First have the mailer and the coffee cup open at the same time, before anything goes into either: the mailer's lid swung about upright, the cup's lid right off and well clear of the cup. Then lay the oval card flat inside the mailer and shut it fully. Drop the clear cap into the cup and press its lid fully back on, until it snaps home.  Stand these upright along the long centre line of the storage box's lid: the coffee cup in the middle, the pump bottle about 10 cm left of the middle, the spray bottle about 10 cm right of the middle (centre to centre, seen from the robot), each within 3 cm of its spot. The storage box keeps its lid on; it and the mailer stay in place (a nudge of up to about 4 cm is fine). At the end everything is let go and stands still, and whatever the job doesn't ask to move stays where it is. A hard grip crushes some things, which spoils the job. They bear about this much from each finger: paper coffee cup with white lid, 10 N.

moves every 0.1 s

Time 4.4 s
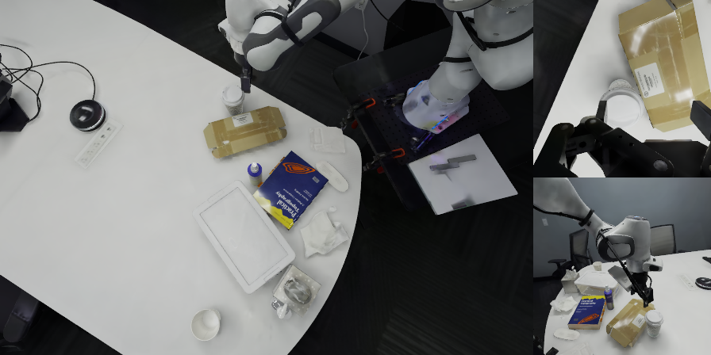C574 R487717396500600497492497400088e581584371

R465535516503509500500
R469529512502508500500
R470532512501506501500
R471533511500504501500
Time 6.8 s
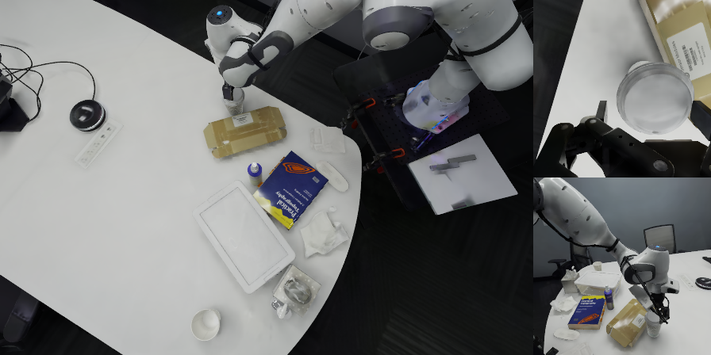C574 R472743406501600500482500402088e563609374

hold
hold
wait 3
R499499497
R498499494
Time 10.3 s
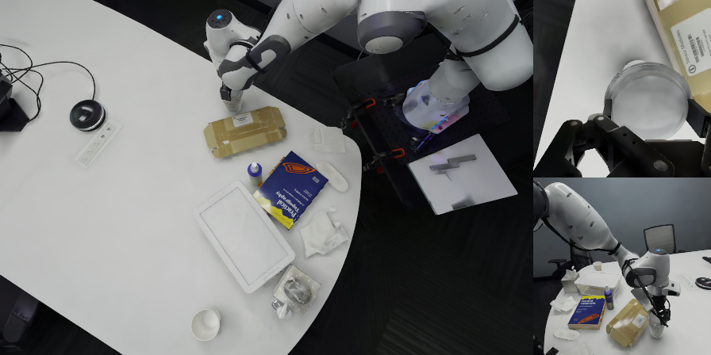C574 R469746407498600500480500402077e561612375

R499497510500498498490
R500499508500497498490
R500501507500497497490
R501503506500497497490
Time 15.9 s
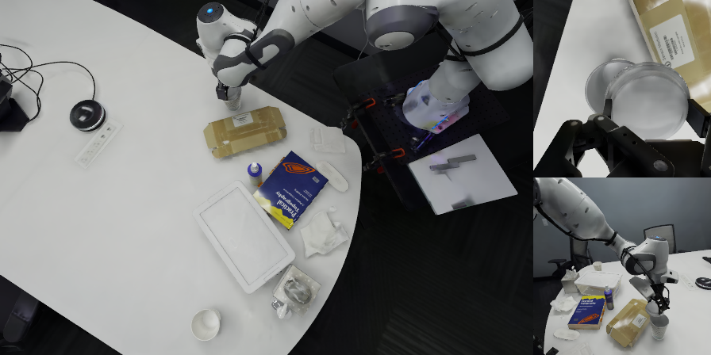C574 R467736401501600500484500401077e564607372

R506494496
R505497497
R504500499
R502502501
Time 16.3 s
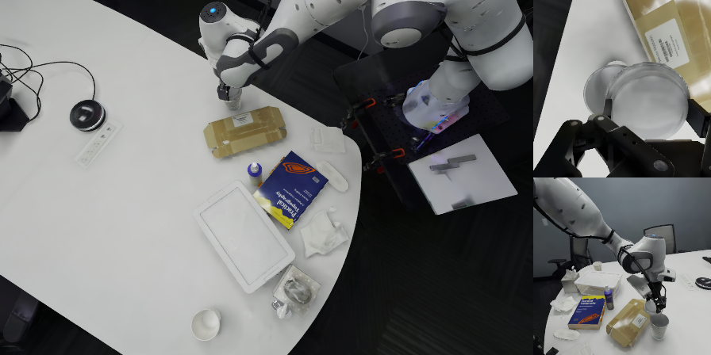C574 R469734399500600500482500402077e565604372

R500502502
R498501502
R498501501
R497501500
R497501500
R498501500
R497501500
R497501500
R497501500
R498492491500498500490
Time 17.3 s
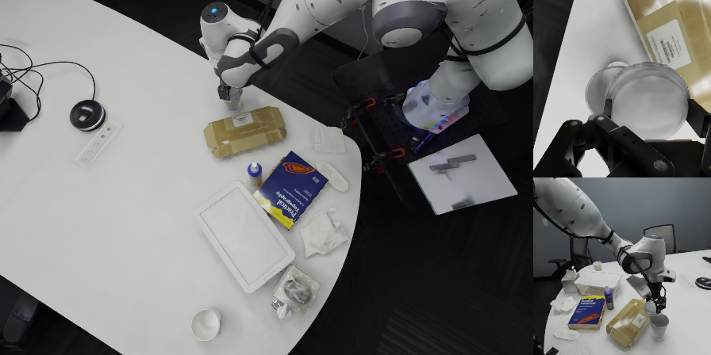C574 R469734400500600501482501402077e565604371

R499483482500497500490
R501479468499496500490
R504478458499495499490
R509480458499496498490
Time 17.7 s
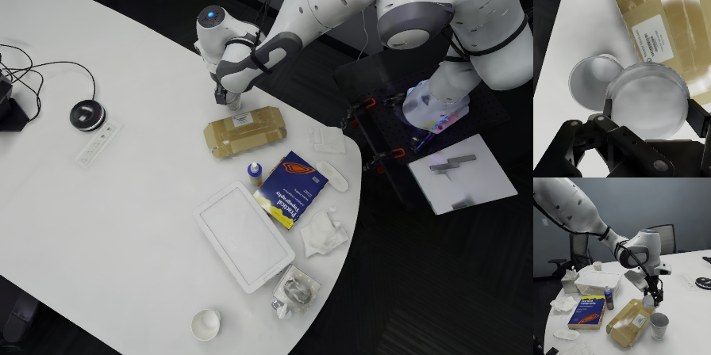C574 R466730392498600501487501401077e566602368

R513484456499493498490
R516487456499491497490
R517488454499488497490
R516491465498491497490
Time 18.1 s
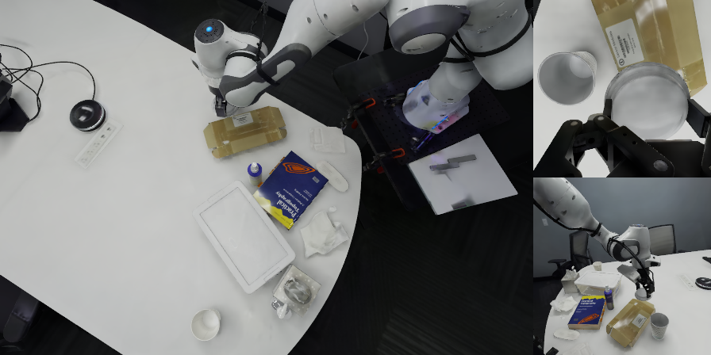C574 R466726378498600502496502400077e569599364

R515491463498491497490
R515491462498491497490
R515490457498491497490
R515491464498492497490
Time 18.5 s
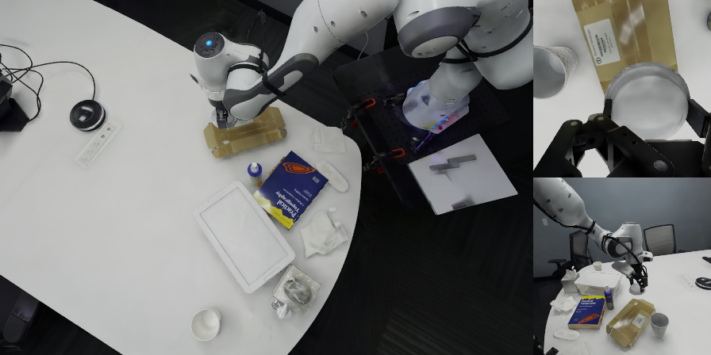C574 R467725367497600502504502400077e570598360

R515491462498492497490
R515491461499492497490
R515491457499492497490
R515492465499494496490
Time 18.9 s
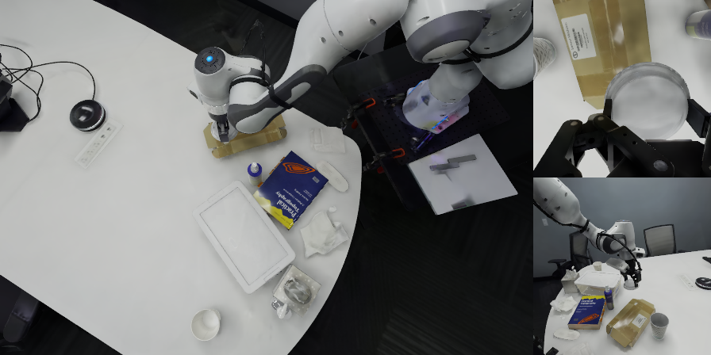C574 R468723355497600501512502401077e572597357

R515493463499494496490
R514493462499493496490
R512492457499492497490
R510493465499494497490
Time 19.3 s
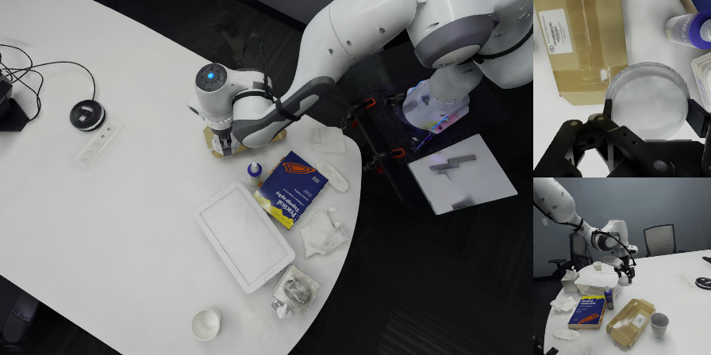C574 R469722343497600501520501402077e573596353

R510494463499494497490
R509496462500493496490
R509497457500491496490
R507498465500493497490
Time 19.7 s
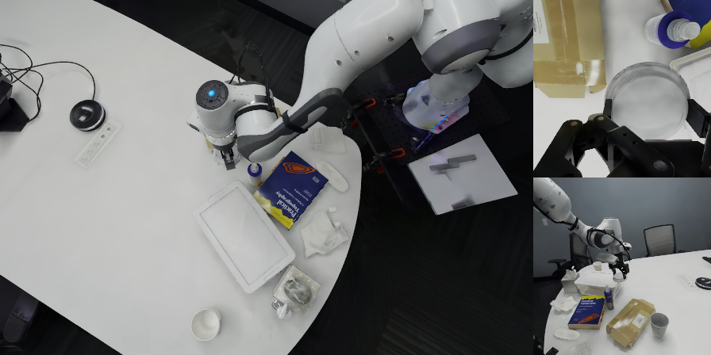C574 R471721331497600500528501404077e575597350

R506503464500493497490
R505507463500494497490
R504511458500494497490
R503511466500495497490
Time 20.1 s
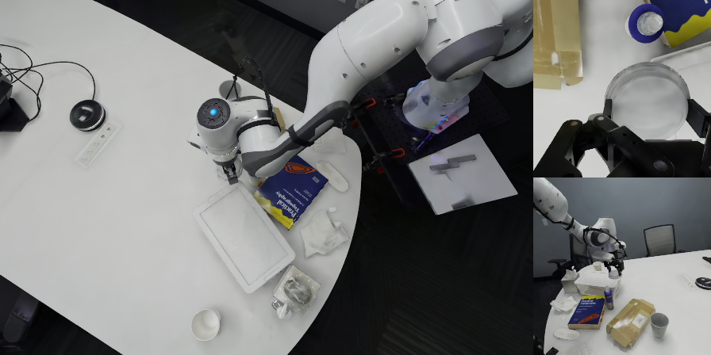C574 R472721319497600499534500406077e575598347

R503516465501495497490
R502520465501494497490
R502524461501494497490
R501521469501495497490
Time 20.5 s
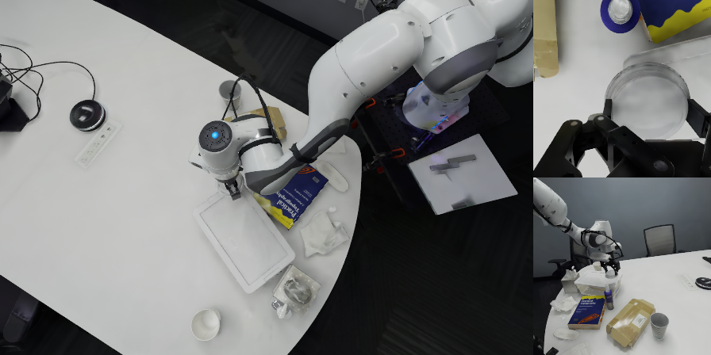C574 R473725309498600499540500408077e574603343

R501525469501494497490
R501528469501492497490
R501530468501491497490
R501527473501492497490
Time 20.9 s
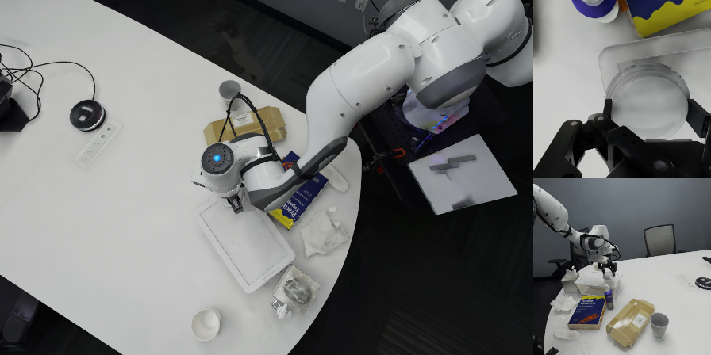C574 R473732300498600500546501411077e572609339

R500526478500494497490
R499523483500496497490
R499521487500497497490
R500519489500498497490
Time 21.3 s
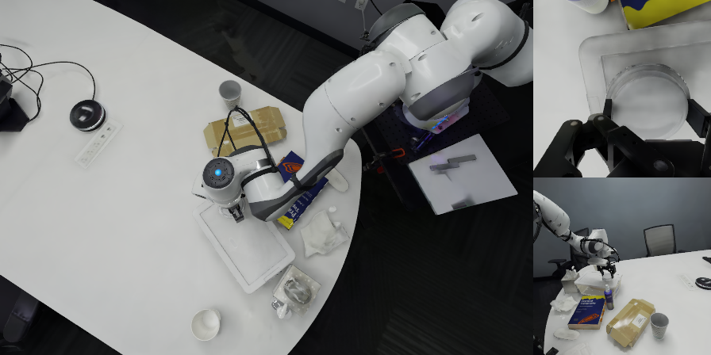C574 R473738295498600500548501412077e571615337

R501517490500498497490
R502513492500499497490
R502510494
R502509496
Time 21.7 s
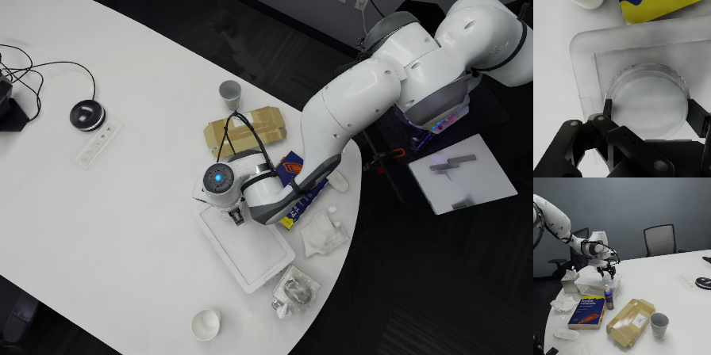C574 R473741293498600500549501413077e570618336

R502509497
R503510498
R503511498
R503512498
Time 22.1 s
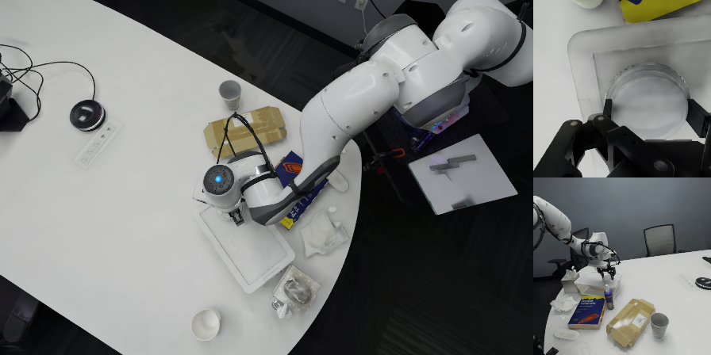C574 R473742293498600500549501413077e570619336

R502510498
R502508498
R502506498500500498514
R502505498500500498511
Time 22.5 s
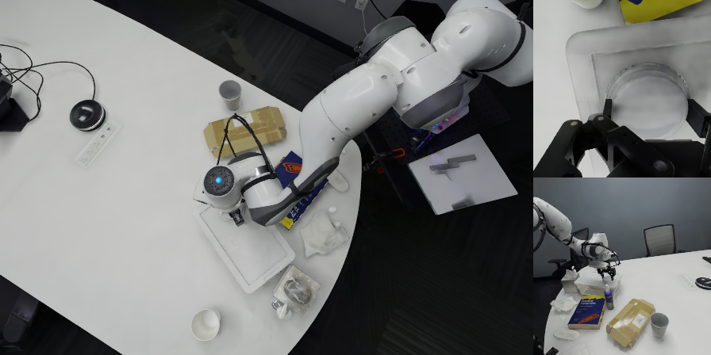C574 R473744293498600500549501413081e569620336

R502505498500500498511
R502505498
R502504498
R502503498
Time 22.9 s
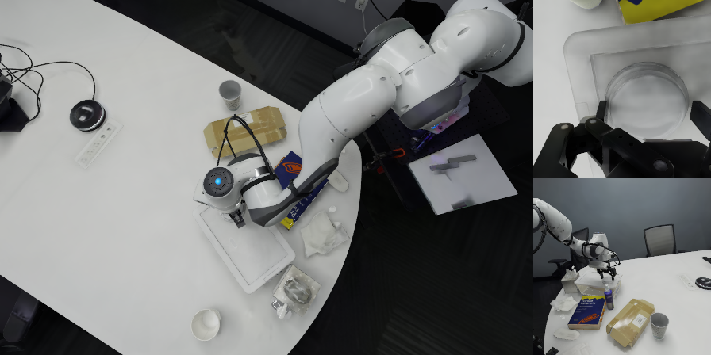C574 R473745293499600501550501413088e569621335

R501501499
hold
hold
hold
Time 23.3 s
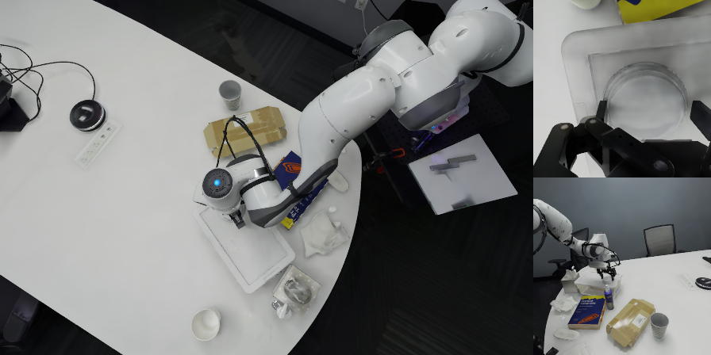C574 R473745292500600501550501413088e569621335

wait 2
R502484502501501500500
R504468503503502501500
R513451512506502503475
R522437521509502504475
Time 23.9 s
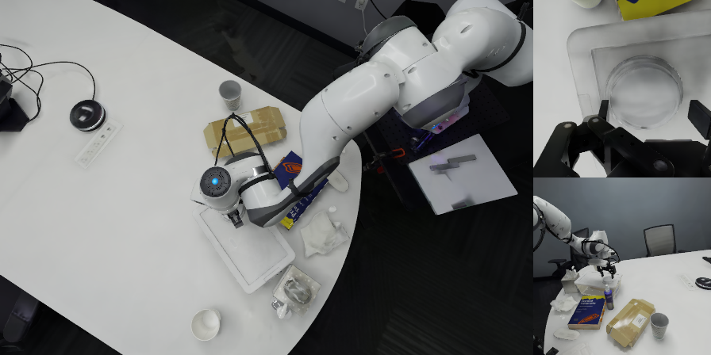C574 R472739292498600502548502412079e571618335

R538437536515504506478
R552442547518505506488
R548460541514504504500
R548471541511503504500
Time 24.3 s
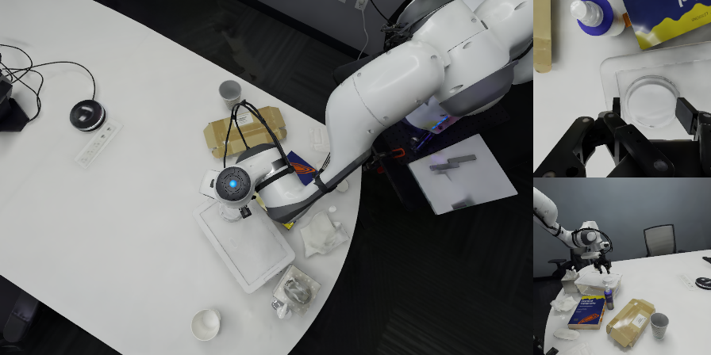C574 R481724300494599516544517412062e580602333

R544479543510503504500
R542481546510503505500
R539485547509502506500
R538488548509502507500
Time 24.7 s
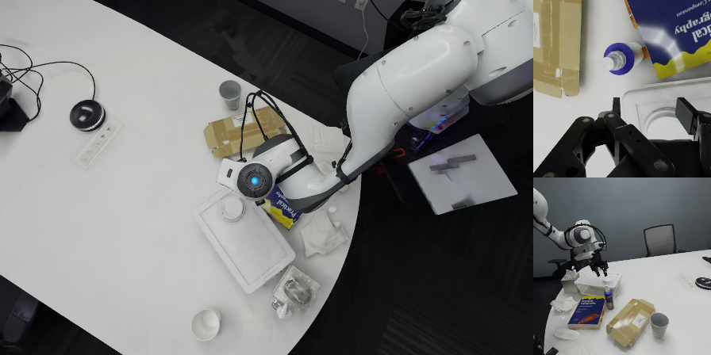C574 R490721312493596528540528413062e587594334

R536491548509502507500
R532497549508502507500
R528502548508502507500
R525506548508502507500
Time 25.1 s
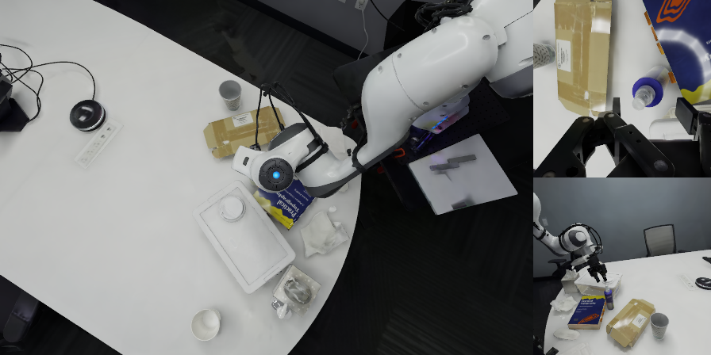C574 R497721326490592539535540415062e592589334

R520512547507501507500
R516515545507501507500
R513518544507501507500
R509523542508501507500
